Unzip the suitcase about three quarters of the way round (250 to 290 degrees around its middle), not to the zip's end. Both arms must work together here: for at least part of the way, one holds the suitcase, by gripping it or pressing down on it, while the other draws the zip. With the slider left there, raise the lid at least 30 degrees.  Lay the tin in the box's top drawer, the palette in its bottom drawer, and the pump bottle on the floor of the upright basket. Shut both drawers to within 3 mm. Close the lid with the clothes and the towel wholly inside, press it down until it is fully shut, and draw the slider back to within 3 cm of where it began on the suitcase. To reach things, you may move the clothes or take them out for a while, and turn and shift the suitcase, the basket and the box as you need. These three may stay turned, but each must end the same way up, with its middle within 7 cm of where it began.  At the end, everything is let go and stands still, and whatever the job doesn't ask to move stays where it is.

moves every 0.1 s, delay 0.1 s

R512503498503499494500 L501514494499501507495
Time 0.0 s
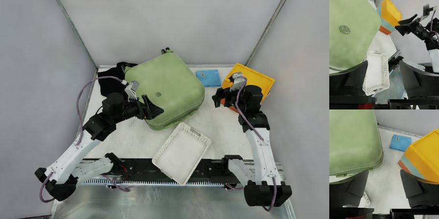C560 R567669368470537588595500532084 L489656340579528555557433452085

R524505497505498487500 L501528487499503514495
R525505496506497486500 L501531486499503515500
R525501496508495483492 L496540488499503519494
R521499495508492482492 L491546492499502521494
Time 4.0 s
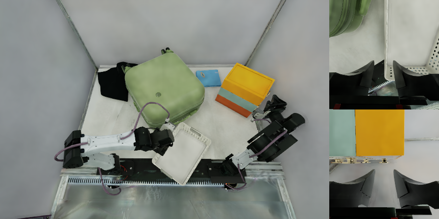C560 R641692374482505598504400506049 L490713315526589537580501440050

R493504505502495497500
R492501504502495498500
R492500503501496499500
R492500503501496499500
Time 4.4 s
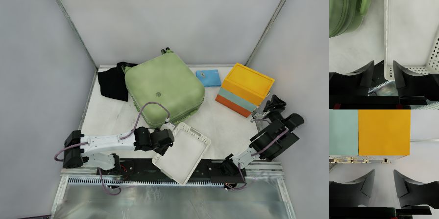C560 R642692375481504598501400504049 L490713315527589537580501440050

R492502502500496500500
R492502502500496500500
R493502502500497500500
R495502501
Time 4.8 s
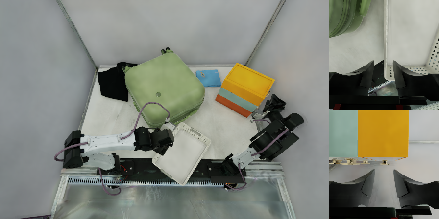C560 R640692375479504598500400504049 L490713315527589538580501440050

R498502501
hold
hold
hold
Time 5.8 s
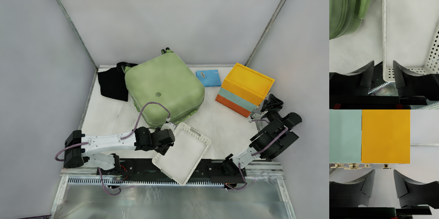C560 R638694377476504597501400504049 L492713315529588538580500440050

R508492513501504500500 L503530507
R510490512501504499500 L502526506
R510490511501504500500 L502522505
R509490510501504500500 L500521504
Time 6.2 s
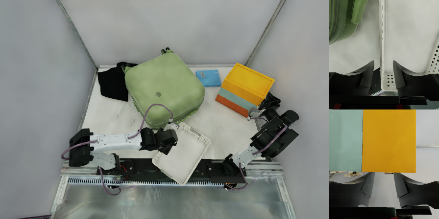C560 R637694380476505597501400505049 L495719317529588538581500441050

R508491509501503500500 L497521504499502502500
R507491509 L496520503498502503500
R506491510 L496520503498501503500
R505491510 L496518502498501503500
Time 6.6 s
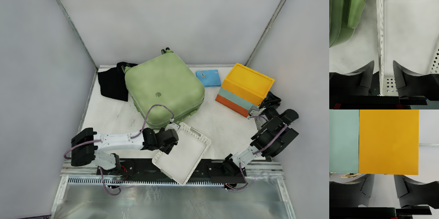C560 R638694382478505597501400505049 L497722319530587538580499440050

R504490510 L495517501498501503500
R503490508 L493515500499501503500
R502490508 L492514499499501503500
R502490507 L491514499498501504500
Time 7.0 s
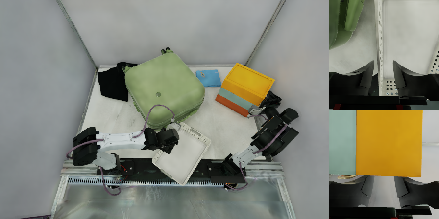C560 R639694383479505598501400505049 L498723319530587538580498440050

R502490506 L491513499498501504500
R501490506 L491512499498501504500
R501491506 L492511499499501504500
R501492505 L495507499
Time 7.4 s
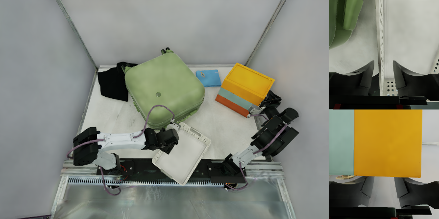C560 R639694383480505598501400505049 L497725319529588538580499440050

R500495504 L498503499
R499497502
R498499501
R498499500
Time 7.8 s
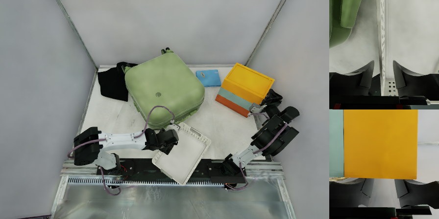C560 R640692384480504598501400504049 L496726319528589537580501440050

R498500500
R498500500
R498500500
hold
hold
R498500500
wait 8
R498500500500499500469 L500500500500500500460
R498500500500500500469 L500500500500500500460
R499501500500500500478 L500500500500500500461
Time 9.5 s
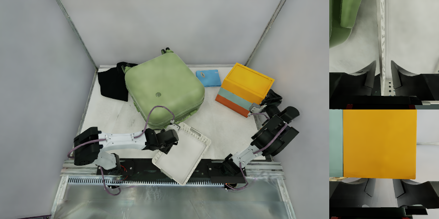C560 R639692384479504598501400504034 L496726319527589537580501440025

R501500499500500500490 L500500500500500500488
R502500498500501500490 L499500500500500500492
R502500499500501500490 L495501501500500502493
R502500499 L495501501500500502493
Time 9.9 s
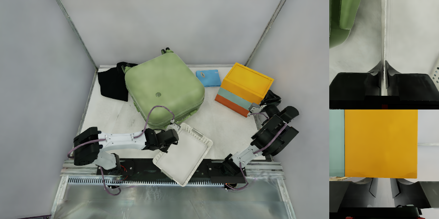C560 R639692385479504598501400504028 L497726319530588537580498440007

R501500499 L495501500500500502493
L495501500
R501500499 L496501500
L496501500
L496501500
L496501500
L496501500
L496501500
L496501500
L496502500
L496502500
L497502500
L497501500
L498501500
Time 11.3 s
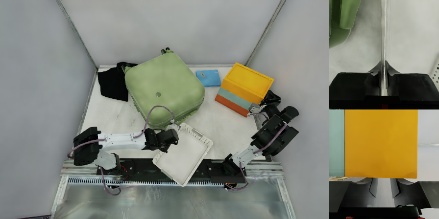C560 R639692384479504598501400504028 L497726319530588537580498440007

L498501501
L498501501
L498501500
L498501500
L498501500
L498501500
L498501500
L498501500
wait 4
R489500491499502499490 L499501504501507501494
R476501483497504498490 L499501508501515501494
R477501484497504498490 L500501508501514501494
R474501485497505497490 L502502508501519501494
R476503486496507496490 L504502508501523501494
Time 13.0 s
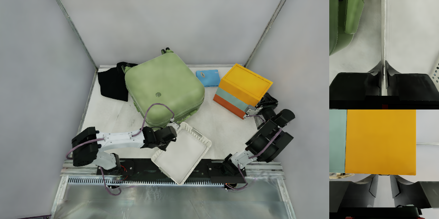C560 R633692379484506599501400506028 L496725322532588535576498435007

R471504483495510495490 L505502509501528501494
R469504483494511494490 L506502508501529501494
R478505490495508495490 L506503504501525501494
R483507493495507495490 L508503501501524501494
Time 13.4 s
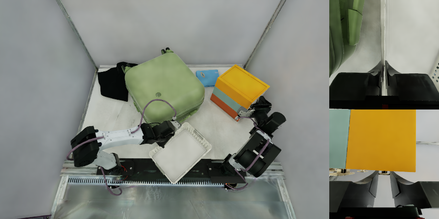C560 R624691373494510599499400509028 L496725326537588529564498423006

R488509495495506496490 L508503501501522501494
R487509494495506496490 L508503501501521501494
R488509495494505496490 L509503502501519501494
R491509497495504497490 L509502502501516501494
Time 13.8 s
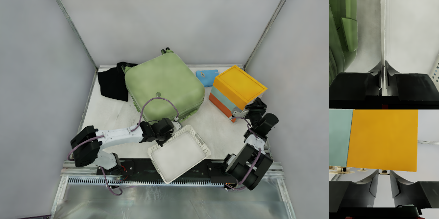C560 R619690371501512599497401512028 L496726326541588523553498415007

R495510499495502497490 L511501504502519500494
R499510501496501498490 L512501505502523500494
R500510502496500498490 L512501504502523500494
R500510502496500498490 L514500504503526500494
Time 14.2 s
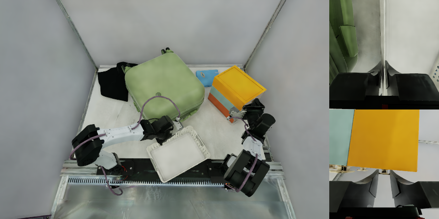C560 R618690370504513599496401513028 L497726328543589518544497410007

R500510502496500498490 L515500502503530500493
R500510502496500498490 L514500503503525500493
R500509502497500499490 L513500503502518499493
R500509502497499499490 L510500503503512499493
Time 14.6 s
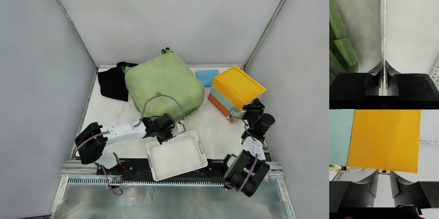C560 R618690370505514599495401514028 L498726328544589509526497403007

R499508502 L509500503503508499494
R498507502 L509500504503506498494
R497505501 L509500505503506498494
R496503501499498502490 L509500505503505498494
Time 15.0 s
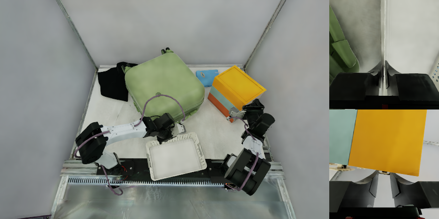C560 R619692370506515599493402516028 L498726327544589507522497402007

R496502500499498502490 L509500505503505498494
R496501500500498503490 L510500505503504498494
R496501500 L510500505503504498494
R497501500 L510500505503504498494
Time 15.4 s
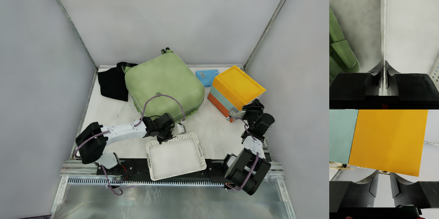C560 R619692370506516599493402516028 L498726327544589507521497402007

R497500500 L510500505503504498494
R497500500 L510500505503504498494
R497500500 L510500505503504498494
R497500501 L510500505503504498494
R497500500 L510500505503504498494
R497500500 L510500505503504498494
R498500500 L510500505503504498494
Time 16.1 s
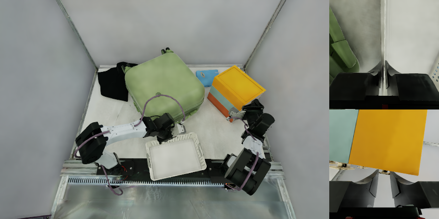C560 R618692370505516599493402516028 L498726327544589507521497402007

L510500505503504498494
L510500505503504498494
L510500505503504498494
L510500505503504498494
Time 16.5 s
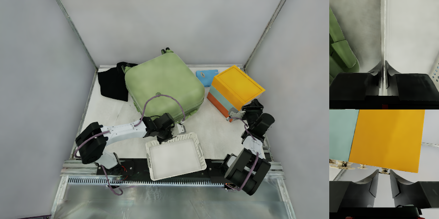C560 R617692370503516599494401516028 L498726327544589507521497402007

L510500505503504498494
R502500500 L510500505503504498494
R502500500 L510500505503504498494
R502500500 L510500505503504498494
R502500500500502500522 L505500502501502499494
R502500500500502500522 L501500499500500500494
R502500500500502499519 L501501499500500500530
R503492501502501494500 L502500500500500499530
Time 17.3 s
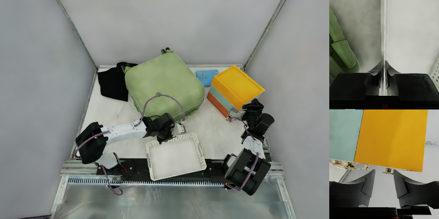C560 R617695370502518598500402518049 L497726327543590507521497402009

R504492501502501493500 L504499500500500498526
R504492501502501493500 L518492503500500492500
R504492501502501493500 L524488505500499489500
R503492501502501494500 L526488505500499488500
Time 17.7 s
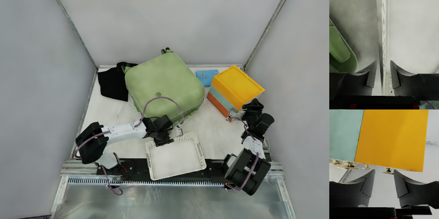C560 R617695370503518598499402518049 L491729326535594507520499402035

R503492501502501496500 L526488505500499488500
R503492490502501498500 L516477502500499489500
R503492478502502501500 L505466499501499490500
R503492468501502502500 L493456496501499492500
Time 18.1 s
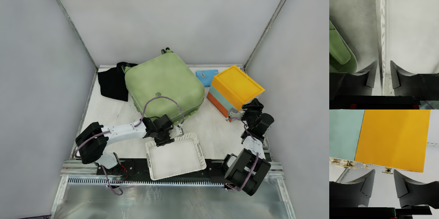C560 R617693370503517598495402517049 L493728326538592506520498402035

R504501470499502505500 L490459495501499493500
R505513477493504514500 L491457497501494491505
R506522484489506524500 L492458499500490489505
R507522488489507523500 L495467500499491491500
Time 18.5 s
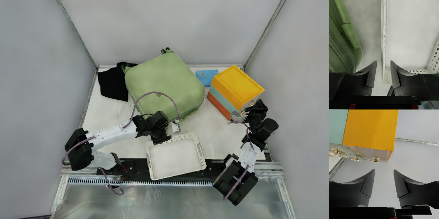C560 R616687363504512599493401512049 L490717326545589509523499403038

R506514488490510526500 L494462500500487487508
R504504488491512527500 L492460500501485484507
R503501487491514531500 L487455499501481482512
R502503487490515533500 L484453499501480480507
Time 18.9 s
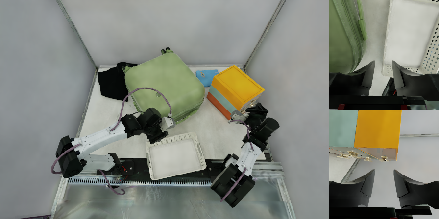C560 R616689360506521598515403519049 L487704327556581519536497407048

R499508486488516535500 L483460499500480481511
R498511485487516536500 L482467502498480482507
R497510484487517535483 L482473507496479483508
R496510483487517535483 L482477511494479484500
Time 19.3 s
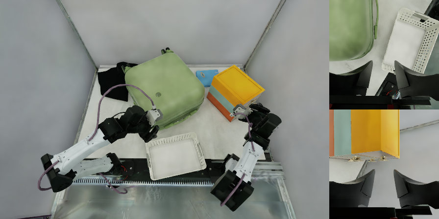C560 R614688359508528596538410524047 L482691328565569532551492414059

R494510482488518534483 L482481518493479484505
R494509481488519534495 L482483522492480483500
R491509480489520533490 L481483526493480482506
R489508479489522532493 L482481527494482480500
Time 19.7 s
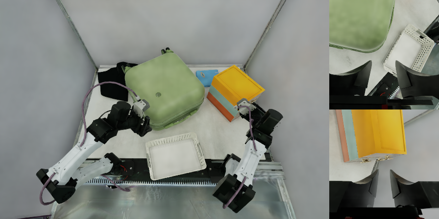C560 R611688357509538592562426525028 L474686335564562545569479431064

R485507478489523532489 L483479528496483480506
R482506477489524531493 L484477530498483479500
R481504477490525530489 L485476532499484479505
R480504477490526529493 L484475533500484479500
